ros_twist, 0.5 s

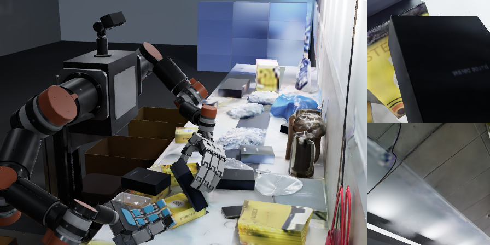R 420 -534 242, 81 34 47, 28 -94 19, 140, tips -102 -35 149, -164 -201 127, -133 -217 126, -105 -236 123. L 380 -93 176, -47 -27 -84, 73 -65 -20, 105, tips -102 41 146, -141 181 139, -109 193 140, -61 174 139. Camera 777 -1697 908, -24 92 -30, 97 25 0

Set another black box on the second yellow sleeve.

right_twist: {linear: {x: 0.000, y: 0.000, z: 0.000}, angular: {x: 0.00, y: 0.00, z: 0.00}}
right_gripper: {position: 0.142}
right_thumb: {thumb_x: 0.000, thumb_y: 0.000, thumb_z: 0.000}
right_index: {index_x: 0.000, index_y: 0.000, index_z: 0.000}
right_middle: {middle_x: 0.000, middle_y: 0.000, middle_z: 0.000}
right_ring: {ring_x: 0.000, ring_y: 0.000, ring_z: 0.000}
left_twist: {linear: {x: -0.056, y: -0.009, z: -0.010}, angular: {x: 0.20, y: -0.54, z: -0.39}}
left_gripper: {position: 0.100}
left_thumb: {thumb_x: -0.002, thumb_y: -0.001, thumb_z: 0.000}
left_index: {index_x: 0.000, index_y: 0.000, index_z: 0.000}
left_middle: {middle_x: 0.000, middle_y: 0.000, middle_z: 0.000}
left_ring: {ring_x: 0.000, ring_y: 0.000, ring_z: 0.000}
